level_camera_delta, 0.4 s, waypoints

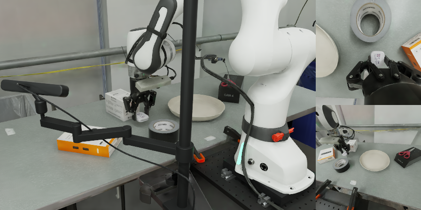R -68 550 1130, 1 100 0, -81 1 -59, 51. Camera 601, 0 41 91, 100 0 0

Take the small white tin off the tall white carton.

R500525504500497501460
